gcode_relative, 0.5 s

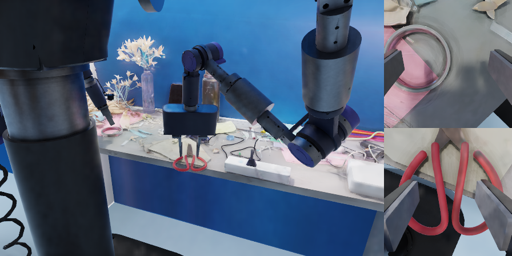R 309 -141 49, 22 11 -97, 37 -93 -2, 46. L 413 246 80, 24 -25 -94, -73 -68 -1, 70. Camera -386 -418 426, 87 33 -36, 36 -93 0

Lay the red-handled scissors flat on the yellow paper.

T1 G91 G1 X0.5 Y0.3 Z-19.4 A0.2 B-0.5 C-0.1 S45.3
T2 G91 G1 X0.0 Y0.0 Z0.0 A0.0 B0.0 C0.0 S70.0
